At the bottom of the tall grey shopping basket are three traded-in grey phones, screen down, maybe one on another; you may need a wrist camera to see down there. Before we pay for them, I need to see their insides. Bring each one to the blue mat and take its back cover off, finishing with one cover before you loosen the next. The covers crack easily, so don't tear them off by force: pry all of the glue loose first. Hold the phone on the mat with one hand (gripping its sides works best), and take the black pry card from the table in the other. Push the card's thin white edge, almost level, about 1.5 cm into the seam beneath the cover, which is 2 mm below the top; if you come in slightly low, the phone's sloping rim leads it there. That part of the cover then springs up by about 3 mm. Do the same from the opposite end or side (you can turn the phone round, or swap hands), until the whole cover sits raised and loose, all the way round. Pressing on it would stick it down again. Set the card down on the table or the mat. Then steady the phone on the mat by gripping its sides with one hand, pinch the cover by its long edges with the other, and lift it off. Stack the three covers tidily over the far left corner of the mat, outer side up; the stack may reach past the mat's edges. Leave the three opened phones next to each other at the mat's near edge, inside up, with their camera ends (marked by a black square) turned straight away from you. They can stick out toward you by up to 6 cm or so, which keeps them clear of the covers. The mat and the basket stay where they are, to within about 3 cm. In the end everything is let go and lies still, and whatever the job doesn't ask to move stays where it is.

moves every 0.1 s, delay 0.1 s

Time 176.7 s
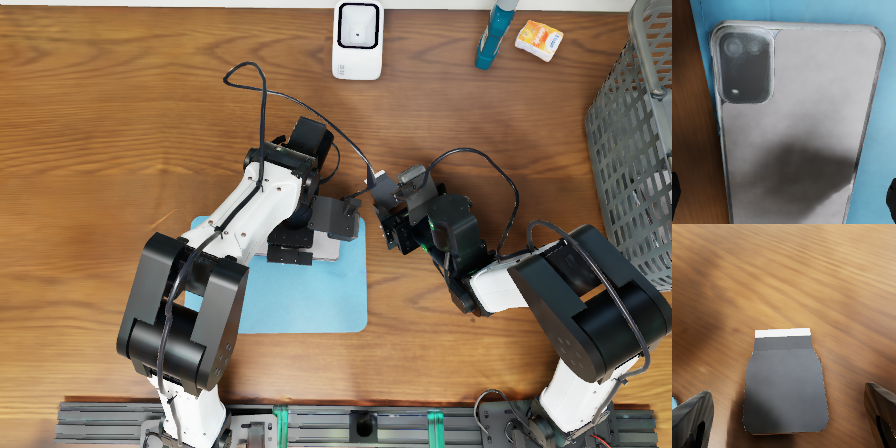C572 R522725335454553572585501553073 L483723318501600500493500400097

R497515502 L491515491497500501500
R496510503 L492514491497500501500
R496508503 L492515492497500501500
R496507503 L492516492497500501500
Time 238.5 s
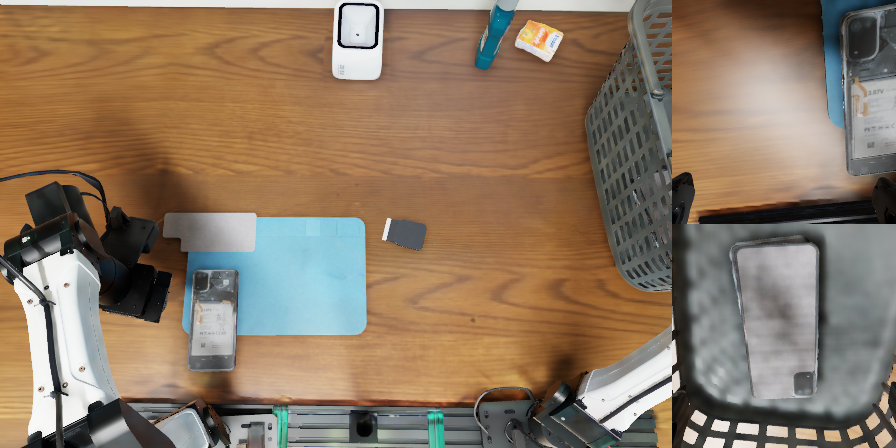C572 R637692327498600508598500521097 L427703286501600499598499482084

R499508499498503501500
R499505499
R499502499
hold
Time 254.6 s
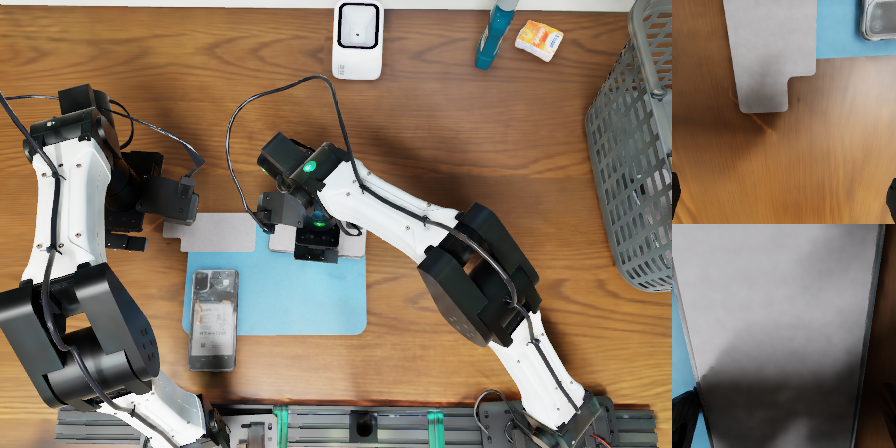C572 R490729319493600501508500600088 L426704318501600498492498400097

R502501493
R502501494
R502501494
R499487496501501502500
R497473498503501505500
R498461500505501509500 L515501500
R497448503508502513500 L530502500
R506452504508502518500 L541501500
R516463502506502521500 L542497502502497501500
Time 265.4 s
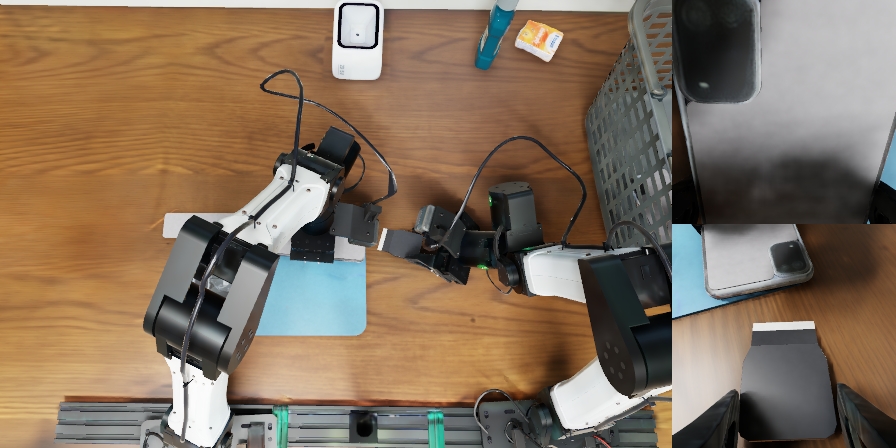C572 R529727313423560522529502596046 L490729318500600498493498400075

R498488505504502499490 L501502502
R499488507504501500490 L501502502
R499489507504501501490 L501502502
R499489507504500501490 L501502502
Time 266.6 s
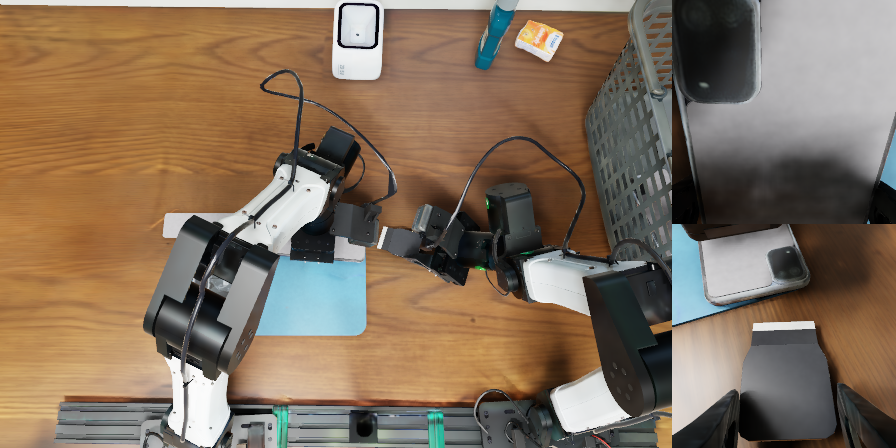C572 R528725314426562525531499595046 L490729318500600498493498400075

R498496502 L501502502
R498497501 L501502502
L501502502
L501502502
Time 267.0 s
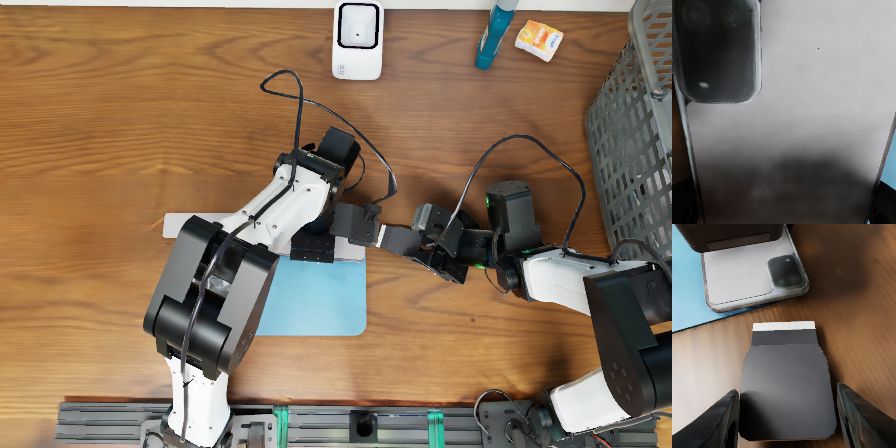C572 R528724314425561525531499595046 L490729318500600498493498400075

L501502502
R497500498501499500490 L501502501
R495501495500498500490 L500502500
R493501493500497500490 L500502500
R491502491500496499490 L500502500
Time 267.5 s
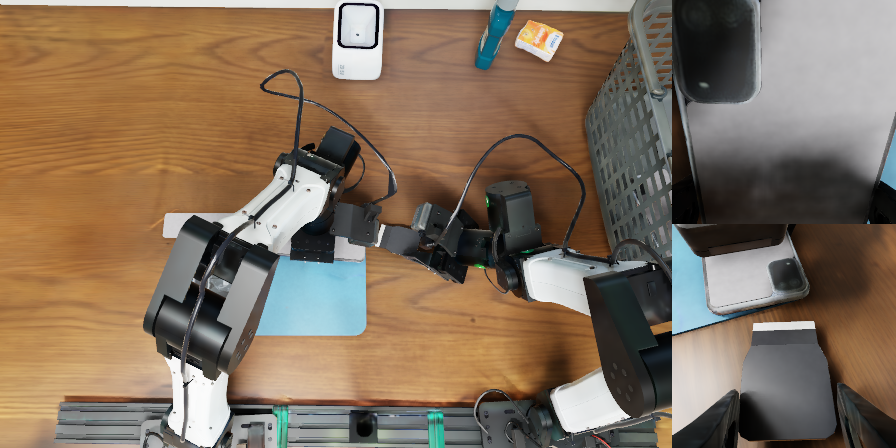C572 R528724314424560525530499595046 L490729318500600498493498400075

R490502490500496499490 L500502500
R491502490500496499490 L500502500
R492503490499496499490 L500502500
R492503490499496499490 L500502500
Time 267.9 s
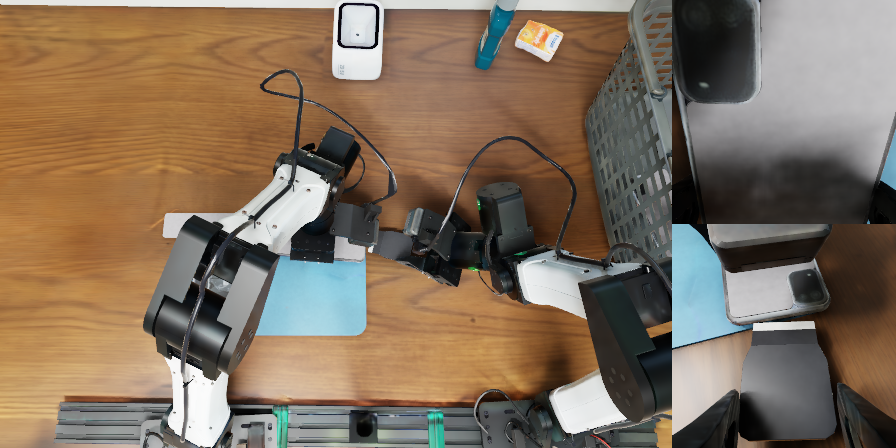C572 R524724312423560522526498597046 L490729318500600498493498400075

R492502492500497500490 L500502500
R493500495 L500502500
R494500496500497500490 L500502500
R493500497500497500490 L500502500
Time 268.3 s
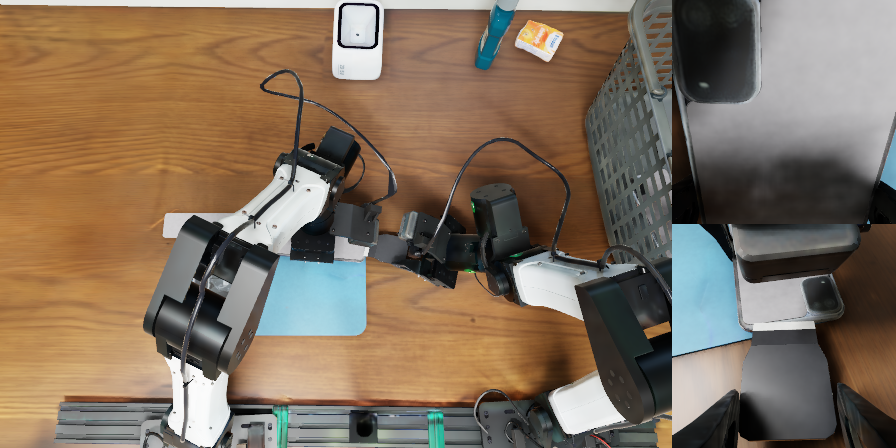C572 R523723311423560520523498597046 L490729318500600498493498400075

R492499497500496500490 L500502500
R491500498500496500490 L500502500
R489501498500495500490 L501502500
R486503499499494500490 L502503500
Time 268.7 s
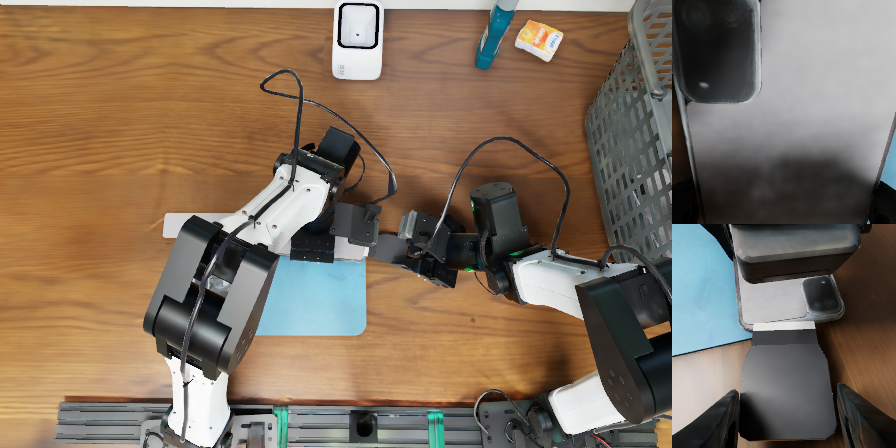C572 R523723311423561519523498597046 L490729318500600498493498400075

R484504500499492500490 L503503500
R482505501499492500490 L504503500
R481504500499491501490 L507504499
R481504500499491501490 L510504498
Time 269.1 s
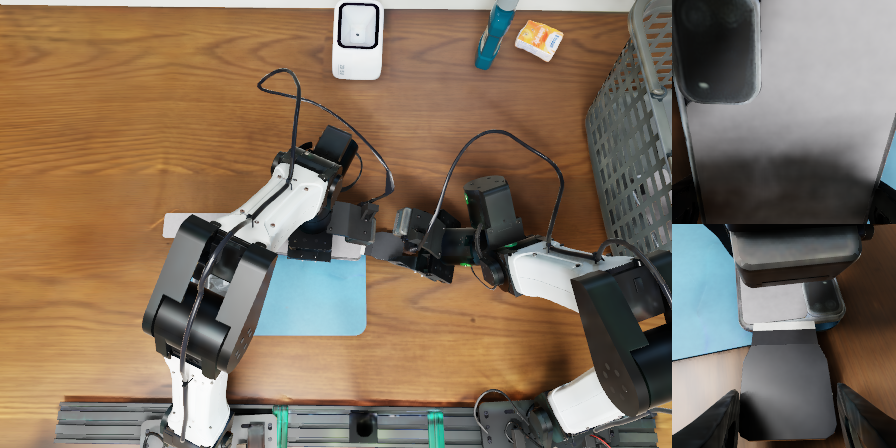C572 R521724312423562516519498598046 L489729318498600498493498400075

R479504500499491501490 L511505497
R479504500499491501490 L512505497
R480504499499492501490 L514505496499500497490
R485504496500494501490 L513504495498501496490
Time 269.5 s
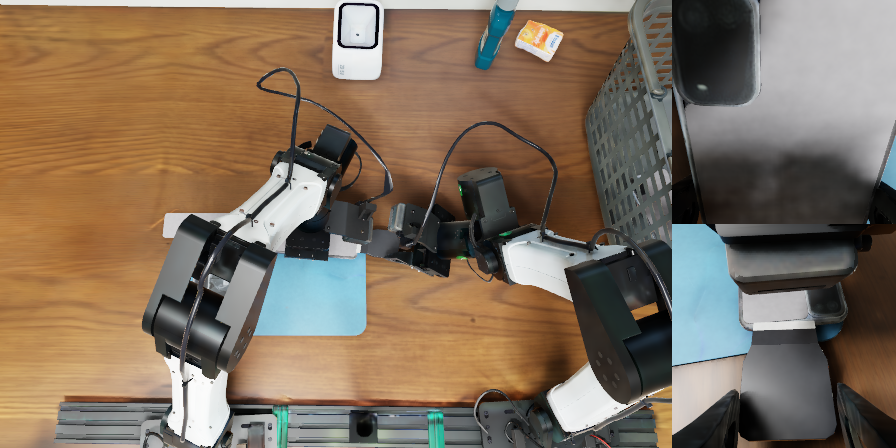C572 R519724313423562512515499599046 L487729319495600499494499400075

R489504494500497502490 L512504495498501495490
R492504492500499502490 L511503495498501495490
R492504491 L512503495498501495490
R493504491497499501490 L512503495498501495490
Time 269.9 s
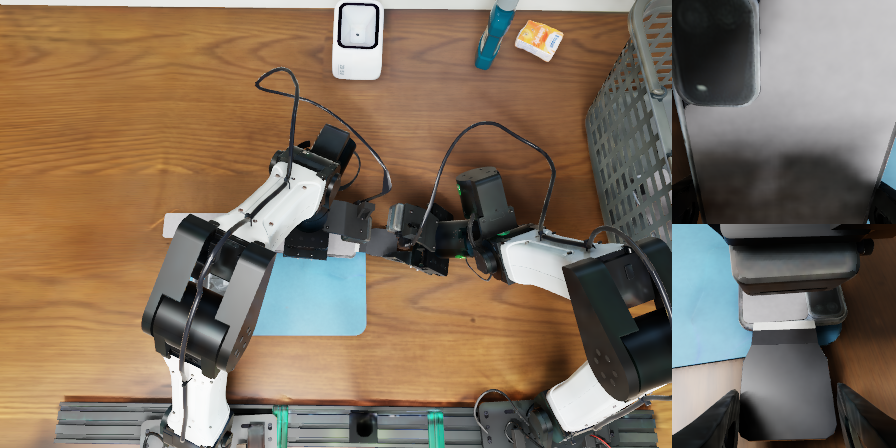C572 R519724314422561513514497599046 L487729319495600499494499400075

R493504491497498500490 L513503494498501495490
R493504491497498501490 L513503494498501495490
R493504491497498501490 L513503494498501495490
R493504491497498501490 L513503494498501495490
R493504491497498501490 L513503494498501495490
R493504491497498500490 L513503494498501495490
R493504491497498500490 L513503494498501495490
R498504490497501501490 L513502494498501495490
R503504488497504501490 L513501494498501495490
R509504486497506500490 L513500494498501495490
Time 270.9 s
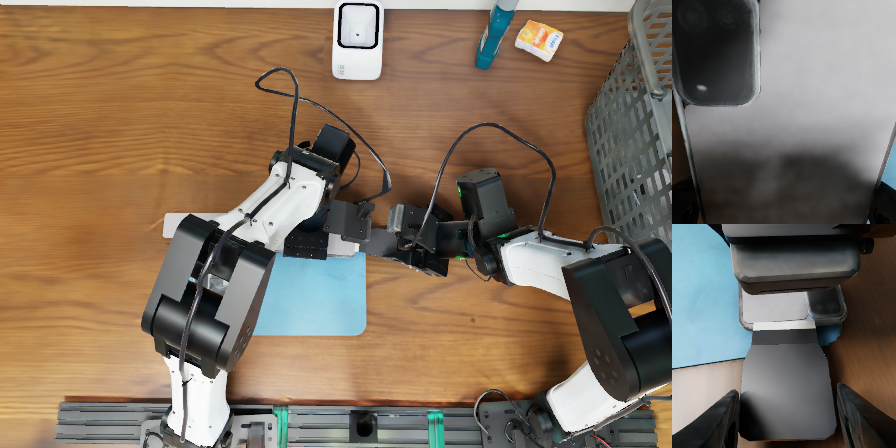C572 R519724314422561514515497599046 L487729319495600499494499400075

R514504487496508500490 L513499495498501495490
R512506490496507499490 L513499495498501495490
R513508494496507498490 L513499495498501495490
R515509498496507498490 L513499495498501495490
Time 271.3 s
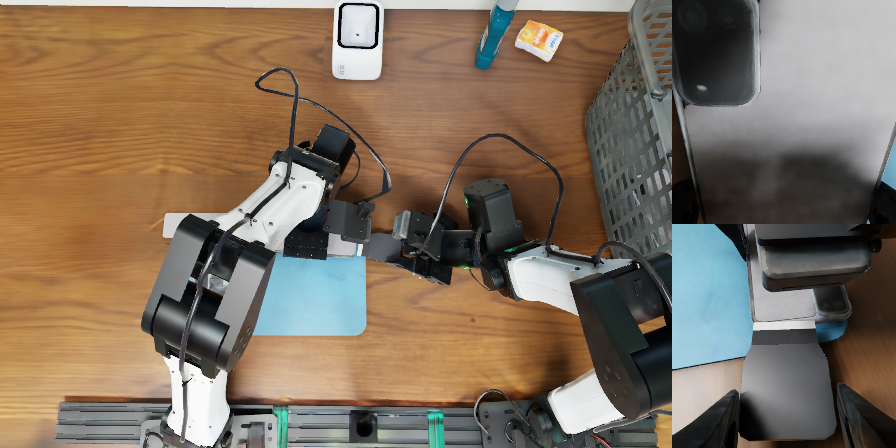C572 R520722311421559517519497598046 L487729319495600499494499400075

R516508501497508498490 L513499495498501495490
R513509499497506498490 L513499495498501495490
R512509498497506498490 L513500495498501495490
R512509499497506497490 L513501495498501495490
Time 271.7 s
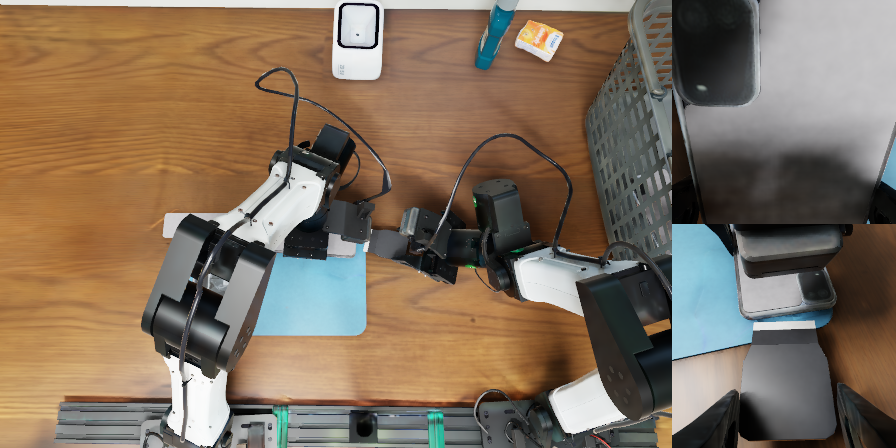C572 R523722312421559520523497597046 L487729319495600499494499400075

R511509499497505497490 L513501495498501495490
R508508497497504497490 L513502495498501495490
R505509494497503497490 L513503495498501495490
R504509494497502497490 L513503494498501495490
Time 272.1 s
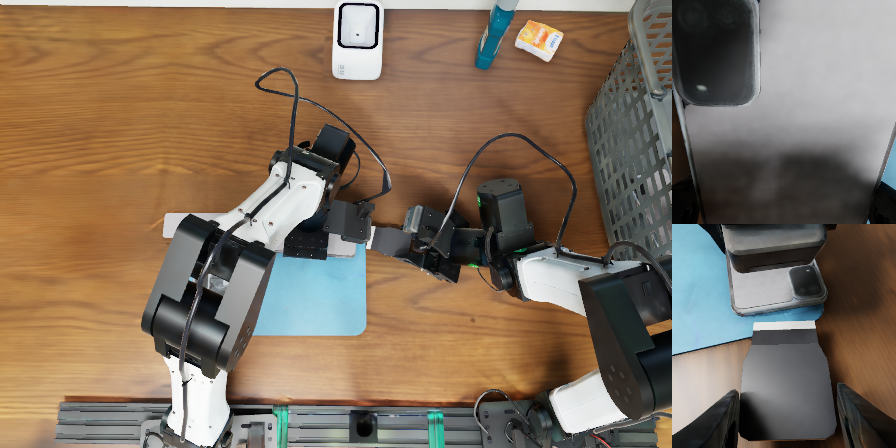C572 R524722313422558522524497597046 L487729319495600499494499400075

R505509494496503497490 L513503494498501495490
R505509494496503497490 L513503494498501495490
R505509495497503497490 L513503494498501495490
R505509495497503497490 L513503494498501495490
R506509495497503497490 L513503494498501495490
R505508495497502498490 L513503494498501495490
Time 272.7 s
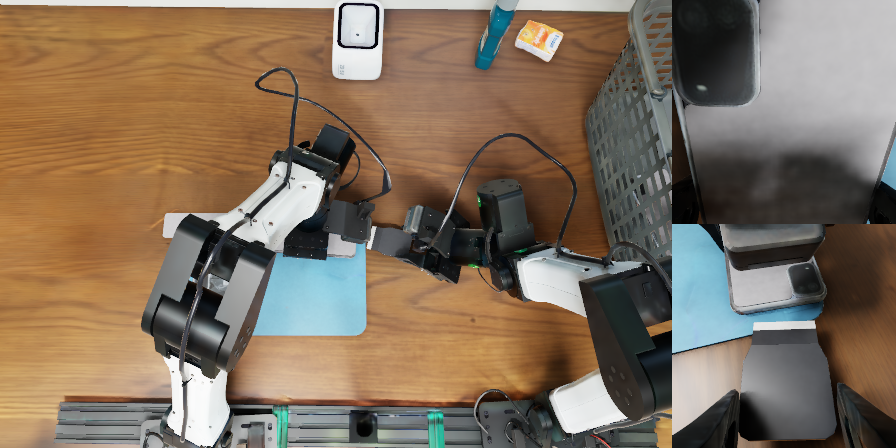C572 R524722313422559522525497597046 L487729319495600499494499400075

R503506497 L513503494498501495490
R502503498 L513503494498501495490
R501503498 L513503494498501495490
R500502498 L513503494498501495490
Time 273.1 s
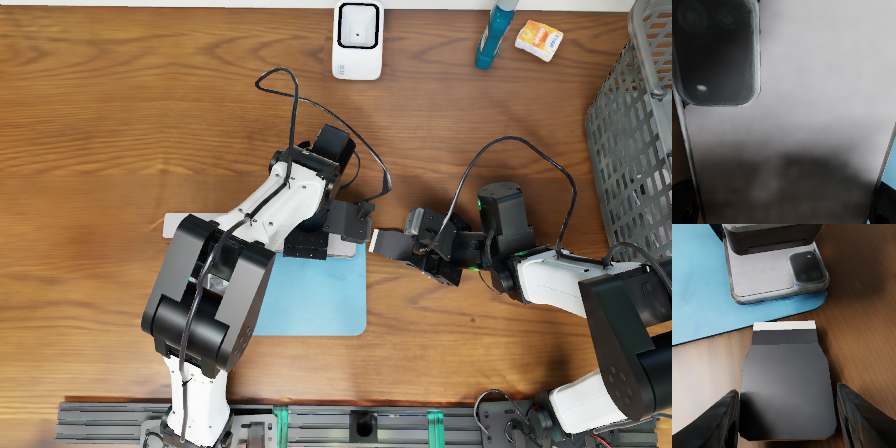C572 R525724312424561522527498596046 L487729319495600499494499400075

L512503494498500495490
L513503494498500495490
L513503494498500495490
R498501501 L513503494498500495490
R495501503500498500490 L513503494498501495490
R493501505500497500490 L512503494498501495490
R491501507500495500490 L513503494498501495490
R489499509501494500490 L512503494498500495490
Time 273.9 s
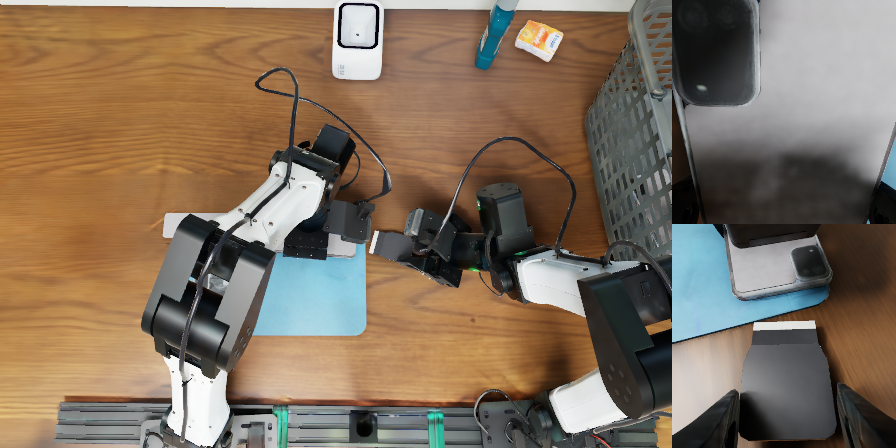C572 R525725312424562521527500596046 L487729319495600499493499400075

R487498509502493501490 L513503494498500495490
R489498506502494501490 L513503494498500495490
R491498504502495502490 L512503494498500495490
R493497502502496502490 L512503494498500495490
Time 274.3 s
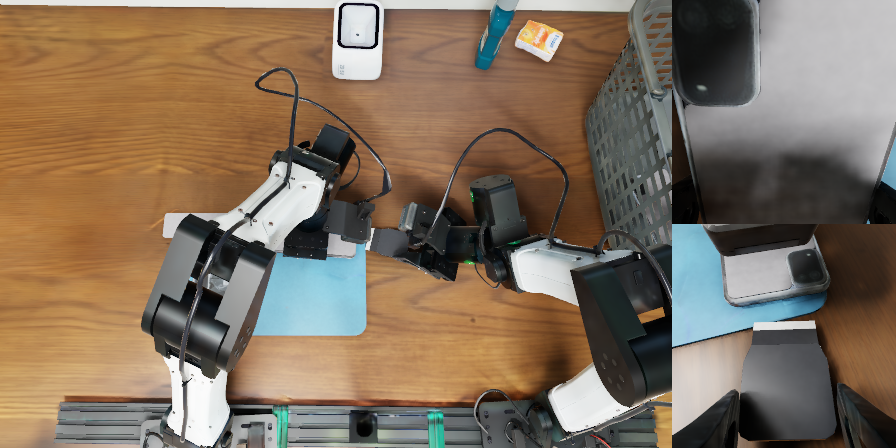C572 R524725314424562519524500597046 L487729319495600499493499400075

R493497502502496502490 L512503494498500495490
R493497502502496502490 L513503494498500495490
R493497503502497502490 L512503494498500495490
R494497502501497502490 L512503494498500495490
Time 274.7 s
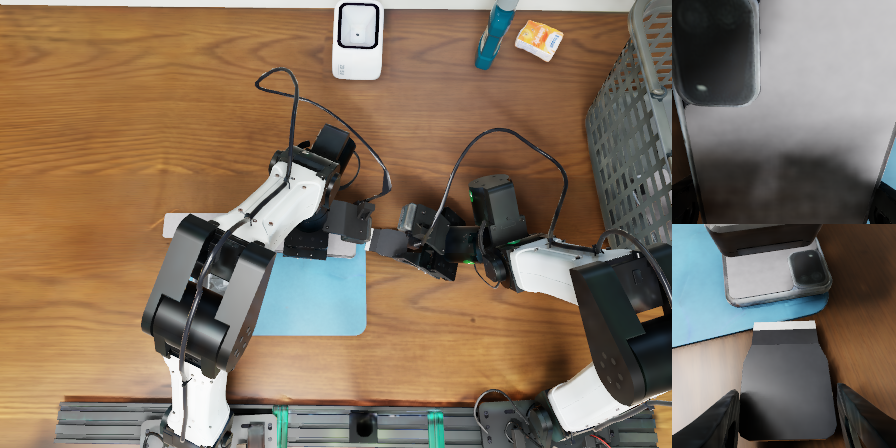C572 R523725314424562518523500597046 L487729319495600499493499400075

R496498502 L512503494498501495490
R497498501 L513503494498500495490
L512503494498500495490
L513503494498500495490
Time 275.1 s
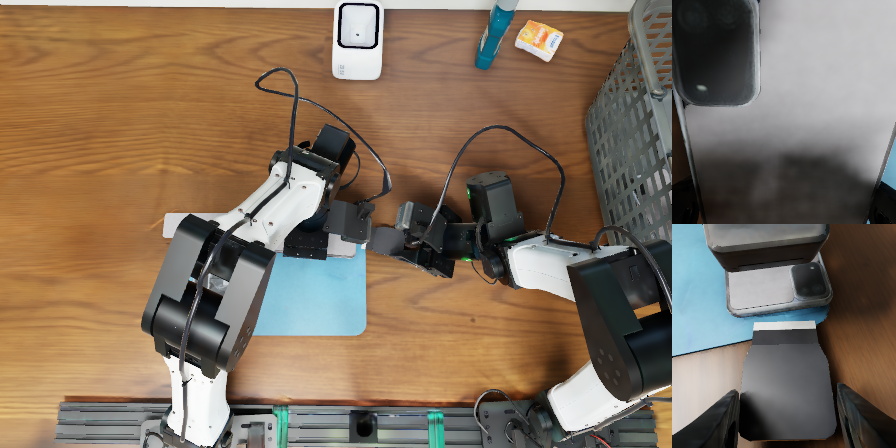C572 R522725314423561517521499598046 L487729319495600499493499400075

L512503494498500495490
L512503494498500495490
R498500498500499500490 L512503494498500495490
R494500496500498500490 L513503494498500495490
R492500494500497500490 L513503494498500495490
R491500493500497500490 L512503494498500495490
R493500495500497500490 L513503494498501495490
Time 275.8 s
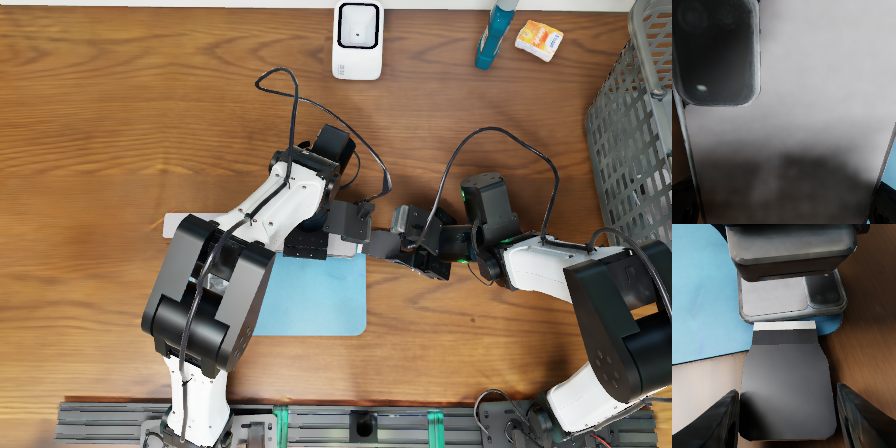C572 R520725312422561515518499598046 L487729319495600499493499400075

R495500497 L513503494498501495490
R496500499 L512503494498500495490
R495499500500498500490 L513503494498500495490
R495498501501498500490 L513503494498500495490
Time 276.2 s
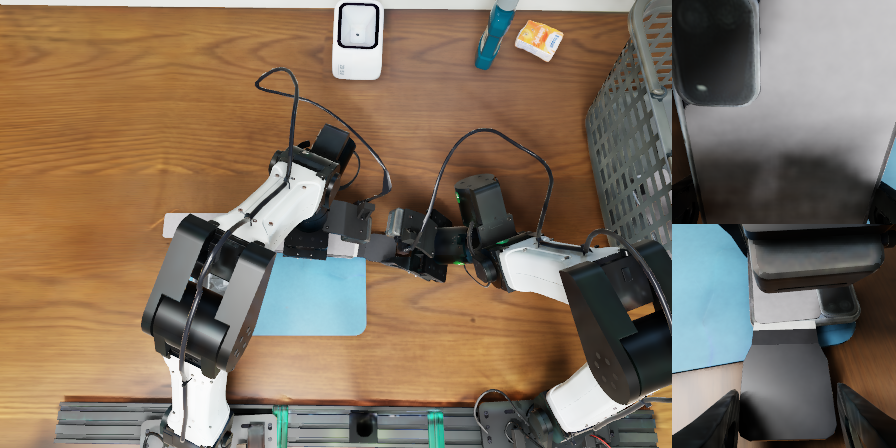C572 R518724311422561513516499599046 L487729319495600499493499400075

R494497502502497500490 L512503494498500495490
R493497502502497500490 L513503494498500495490
R492497502502497500490 L514503494498500495490
R490499503501496500490 L515504494498500495490
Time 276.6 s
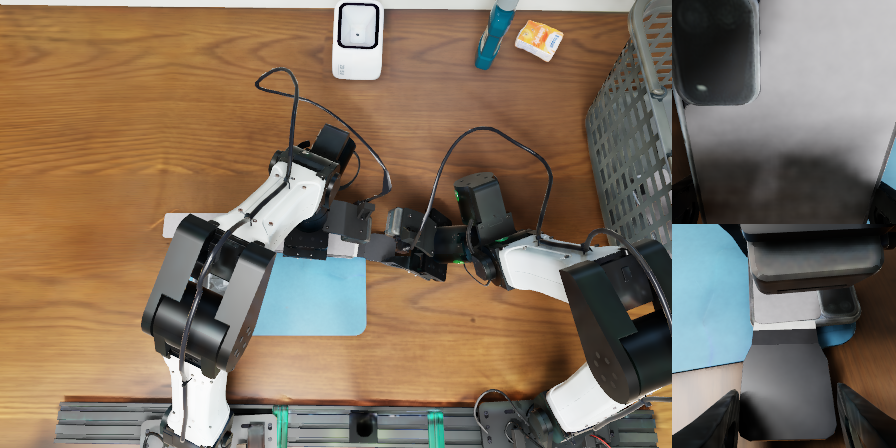C572 R518724312422561512515500599046 L487729319495600499493499400075

R487500504501495500490 L515504494498501495490
R485500506501494500490 L516504494498501495490
R484501506501493500490 L517505494498500495490
R483501506501493500490 L518505494498501495490
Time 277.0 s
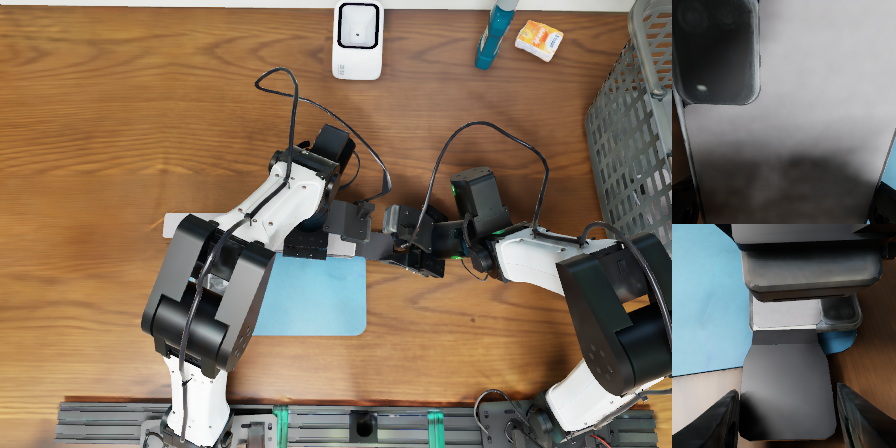C572 R516724313421561509511500599046 L486729319495600499493499400075

R488501504501495500490 L517505494498501495490
R495501502501497500490 L517505494498501495490
R500501499500499499490 L516504494498501495490
R504501497500501499490 L514503494498501495490
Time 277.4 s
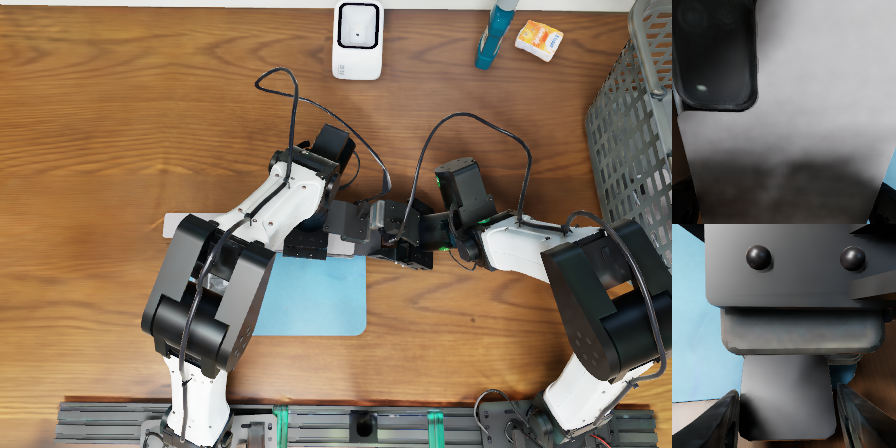C572 R512724314420560505506499600046 L486729319495600499493499400075

R506501496500503499490 L513503494498501495490
R506501495 L513503494498501495490
R506502495 L513503494498500495490
R506501495 L513503494498500495490
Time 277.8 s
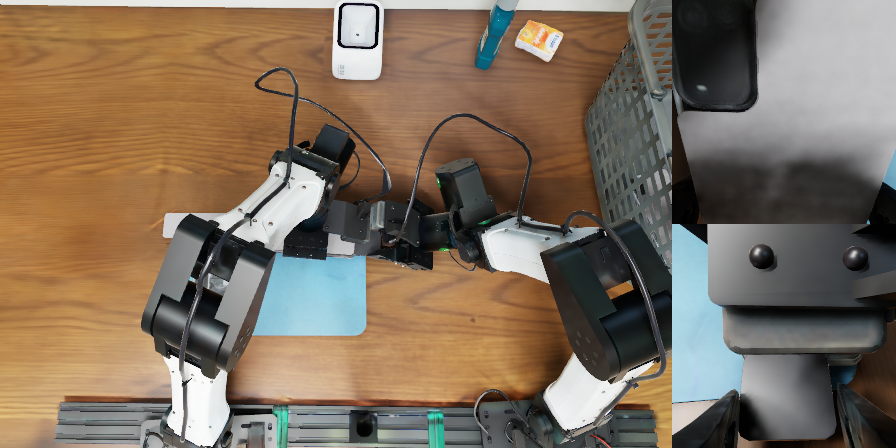C572 R512725314420560506506499600046 L486729319495600499493499400075

R506501495 L513503494498500495490
R506501495 L513503494498500495490
R506501495 L513503494498501495490
R505501498 L513503494498501495490
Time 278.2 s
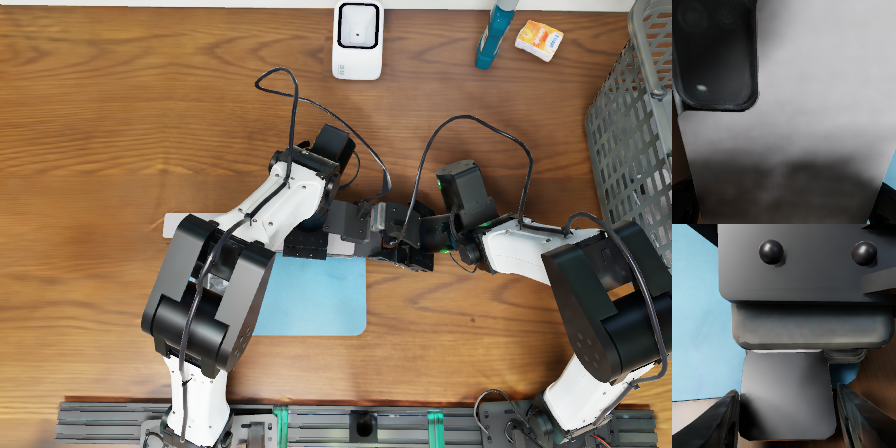C572 R512725313420560505506499600046 L486729319495600499493499400075

R504501500 L513503494498501495490
R503501502 L513503494498500495490
R503501502 L513503494498500495490
R502501502 L513503494498500495490
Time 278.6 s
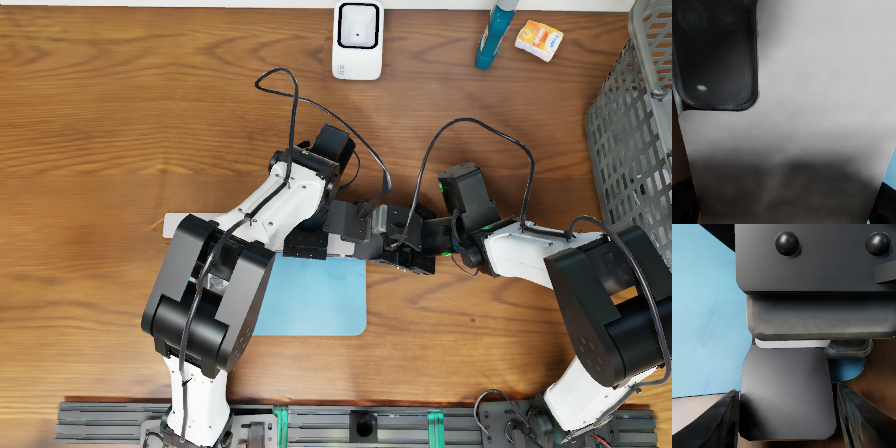C572 R513725312420560506507500600046 L486729319495600499493499400075

R501501501 L513503494498500495490
L513503494498500495490
L513503494498501495490
L513503494498501495490
R510501500 L513503494498500495490
R518500499500502500490 L513503494498500495490
R526500499501505500490 L513503494498500495490
R528500499501507501490 L513503494498501495490
R527498502502510501490 L513503494498501495490
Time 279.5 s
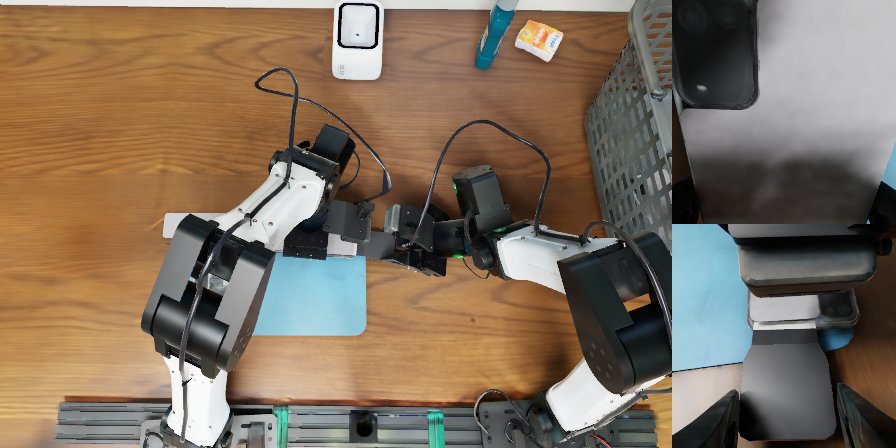C572 R519725312422562510513500599046 L486729319495600499493499400075

R526495507503512502490 L513503494498500495490
R523490511503515503490 L513503494498500495490
R522491512501516503490 L513503494498500495490
R513494507499511503490 L515492498501501493490
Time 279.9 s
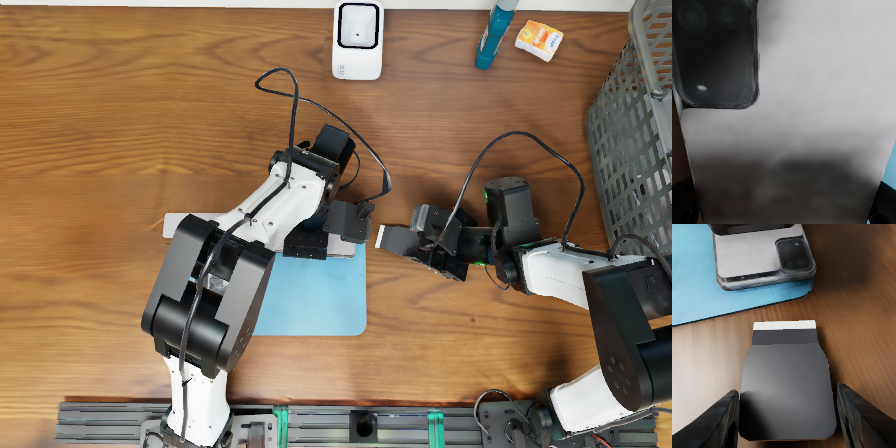C572 R528725314424562522525496597046 L486729319495600499493499400075

R506496504499506503490 L516481502505501492490
R500496502499502503490 L519471506507497490490
R498496501 L521461510510492489490
R498495502 L520458511511485488490
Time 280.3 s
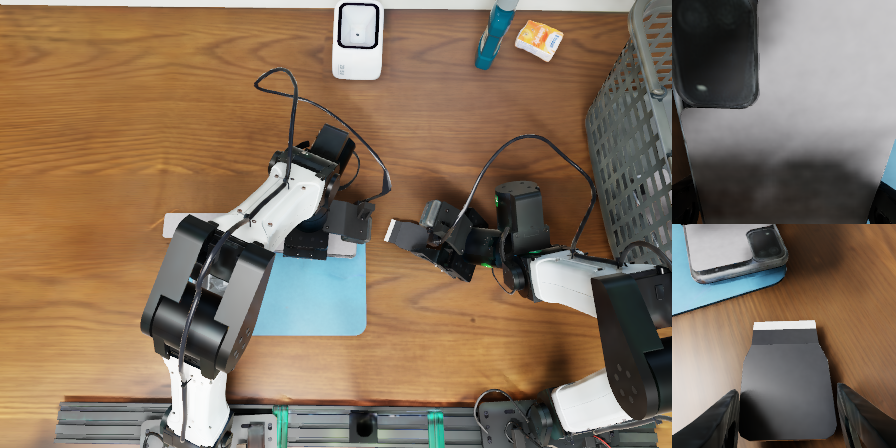C572 R532724316427562529535497594046 L487728319496600500494500400075

R497495501 L519456512512479489490
R497495501 L517463509509460488490
R497496500 L516470508506442487490
R497496500 L515473507504429486490
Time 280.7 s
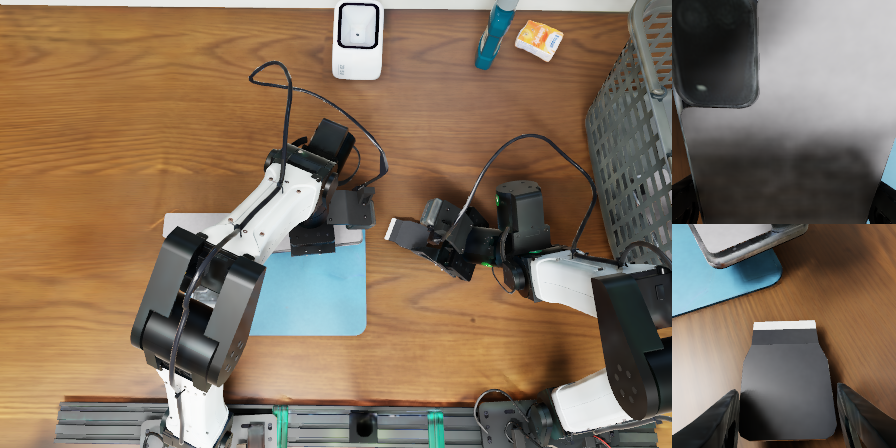C572 R532724316427562530536497593046 L488724321500600504518504402075

R498497500 L514473507504422486490
R498497500 L514474507504419486490
R499498501 L514474507504418486490
L514474507504417486490
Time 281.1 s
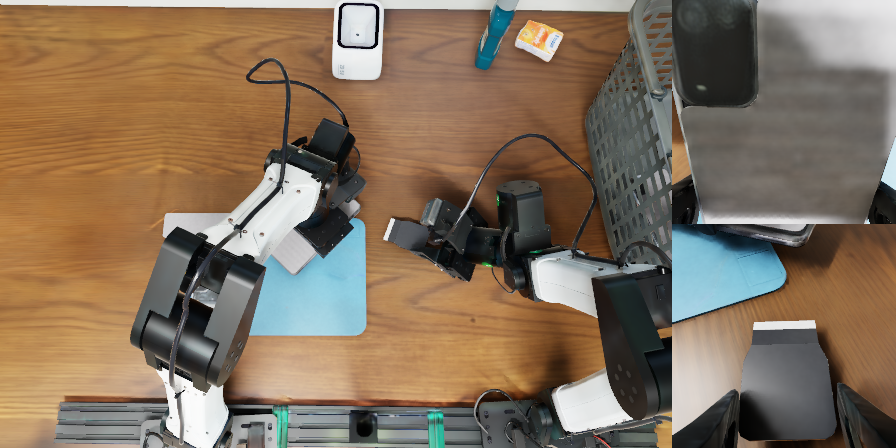C572 R531724316426560529535498594046 L489724320500600505573503431075

L513474507504417486490
L513474507504416486490
L513474507504416486490
L513473507504416486490
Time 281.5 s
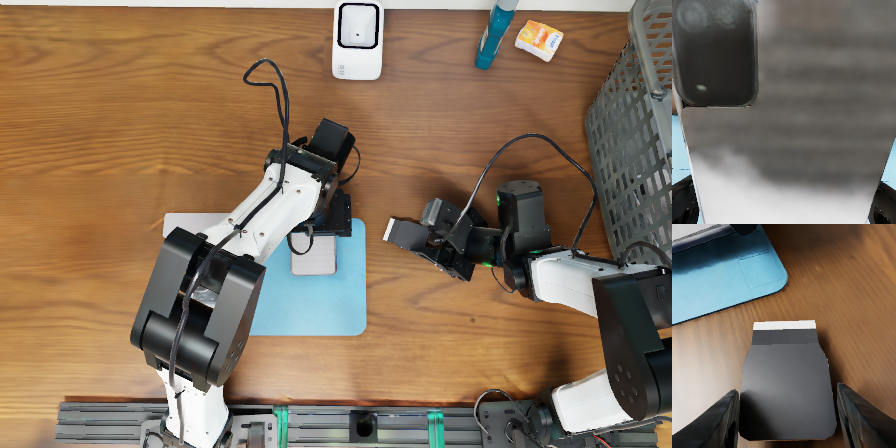C572 R531723316425560529535498594046 L489724320500600505599499514075

L512474507504416486490
L512474507504416487490
L512474507504417487490
L511480506503432490490
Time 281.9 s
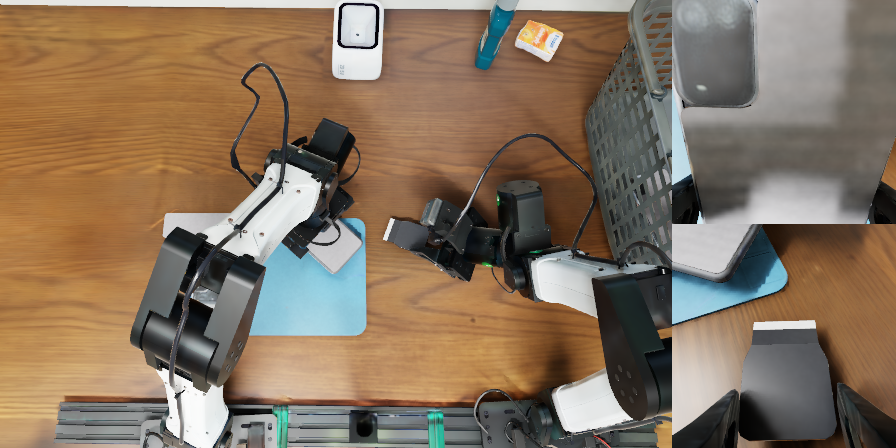C572 R531723316425560529535498594046 L489724320500600505559496581075

L510486504502447492490
L509494502500467495490
L508501500499481497490
L508503500499490498490
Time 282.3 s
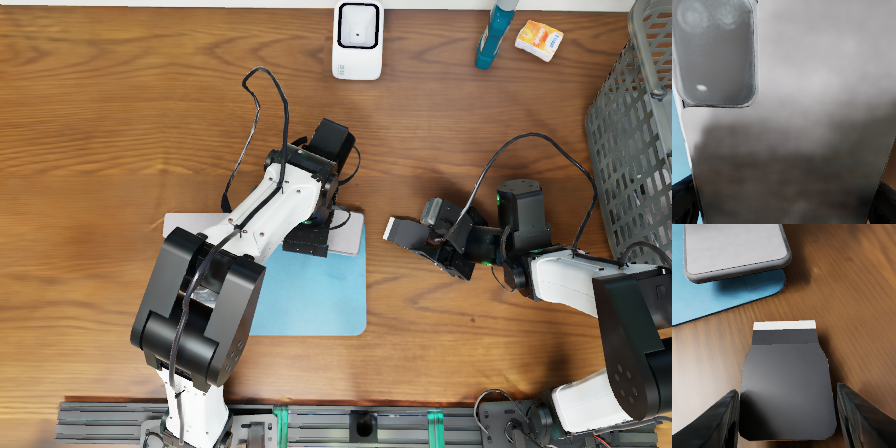C572 R531723316425560529535498594046 L489724320500600504513496599075

R498502502500499499490 L507504499499494499490
R496504503499498499490 L508502500499497499490
R495506504498497499490 L508501500
R496509500497497499490 L508499501500499499490
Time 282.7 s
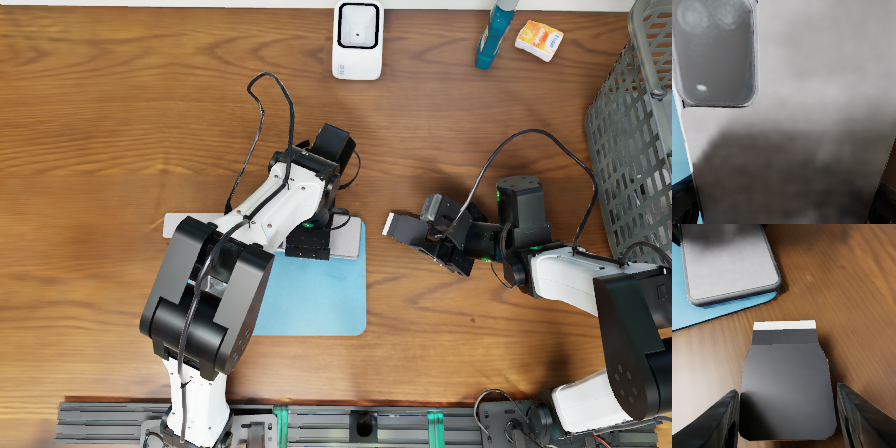C572 R531722318425559530535497594046 L489728319498600500508500600075

R495511495497497499490 L507500500
R493509491497496499490 L507501499
R491509490497496499490 L507503498499499499490
R489509489497495499490 L506504497
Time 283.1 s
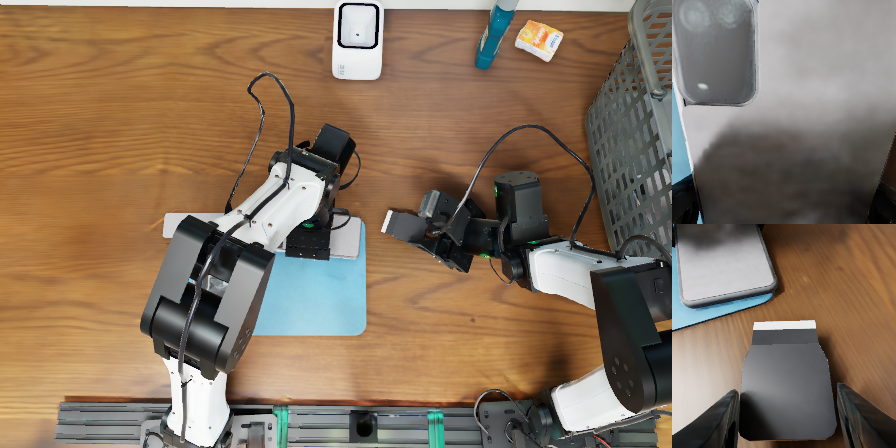C572 R530722319425560529534497594046 L489729319498600500508500600075

R492509490497496499490 L506503497
R495509492497497499490 L506503497
R497509493497498499490 L506503497
R497509494497498499490 L506503497
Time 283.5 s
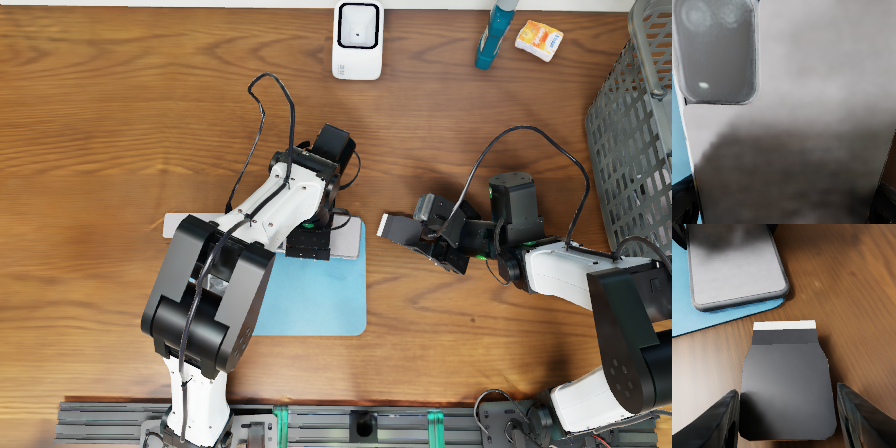C572 R528722318425560527532497595046 L489729319498600500508500600075

R497508494497498500490 L506503497
R497509493497498500490 L506503497
R497507494497498500490 L506503497
R497504496 L506503497
R498501497 L506503497
